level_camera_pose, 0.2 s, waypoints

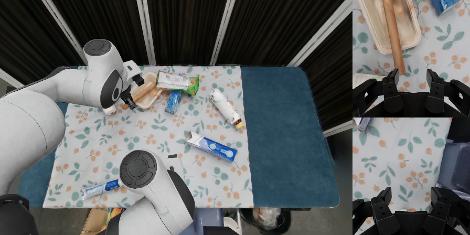R -70 675 32, 0 100 -1, 17 -1 -99, 65. L -205 715 344, 0 100 0, 61 0 -79, 48. Camera 864, -1 93 36, 100 1 0
R482669258500600499517499401065 L449679336500600500561500421048

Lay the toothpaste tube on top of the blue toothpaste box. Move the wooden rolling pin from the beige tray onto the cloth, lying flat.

R469675257500600499520499402066 L452686349500600500569500428048
